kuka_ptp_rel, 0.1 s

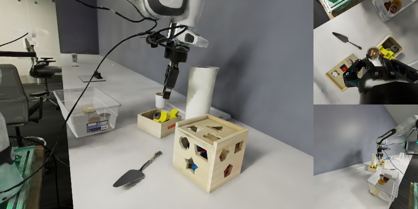R joints 2 3 -10 -111 2 104 17, 519 -70 187, -18 5 -98, 42 91 -3, 43. Camera 209 -628 359, 42 85 -31, 90 -43 5

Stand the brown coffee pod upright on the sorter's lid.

PTP_REL {A1 -0.51, A2 0.39, A3 -0.41, A4 0.85, A5 -0.02, A6 -0.51, A7 -0.84}
GRIP(3.0)
